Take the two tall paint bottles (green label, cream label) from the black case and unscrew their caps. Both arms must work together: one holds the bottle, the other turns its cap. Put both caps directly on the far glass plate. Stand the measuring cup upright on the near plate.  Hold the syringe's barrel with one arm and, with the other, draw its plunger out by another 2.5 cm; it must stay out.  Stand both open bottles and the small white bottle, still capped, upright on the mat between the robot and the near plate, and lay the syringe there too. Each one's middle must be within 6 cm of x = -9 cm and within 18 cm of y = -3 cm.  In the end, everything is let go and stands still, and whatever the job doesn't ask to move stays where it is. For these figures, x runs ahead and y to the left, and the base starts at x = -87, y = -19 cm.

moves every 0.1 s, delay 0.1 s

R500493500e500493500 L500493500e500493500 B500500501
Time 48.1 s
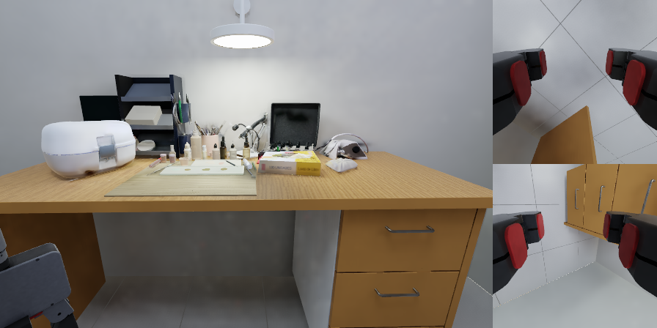C515 R625575305501580559498441580106e649523189 L389639337501600502430502428106e351574302 E500515

R501488499e501485501 L502485500e500486500
R501486499e502481500 L502483501e501483500
R501484500e502479500 L502482501e501482500
R501484499e501481501 L502482500e501483500
R502486499e502481500 L503482501e501483500
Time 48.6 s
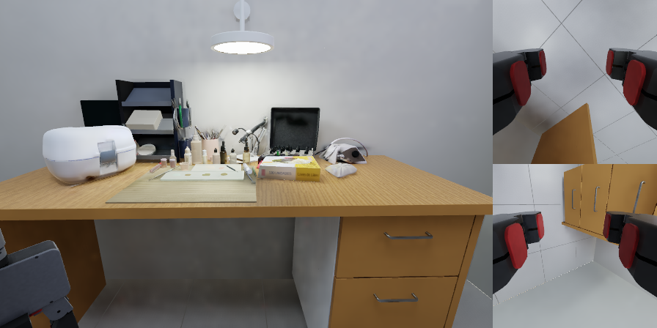C515 R626575305501580560498440580106e649525189 L390639337501600503430502428106e352576303 E500515

R502484500e502479500 L502481501e501482500
R501484499e502480501 L502482500e501483500
R501486499e503480500 L502483500e501483499
R501484499e502479500 L502481501e501482499
R501484499e502480500 L502482501e501482500
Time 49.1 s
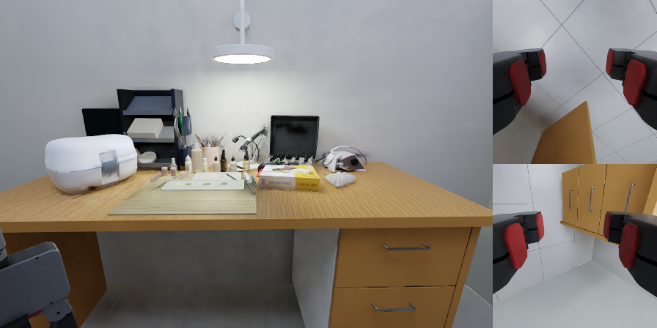C516 R625577309501580560498440580106e649527192 L390641341501600503430503429106e352578307 E500515

R501486499e503479500 L503483501e501483499
R501484499e503478500 L502482500e501482499
R501484500e502479500 L502482500e501483499
R501484500e501481501 L502482500e501482500
R501487499e502481500 L502482501e501483500
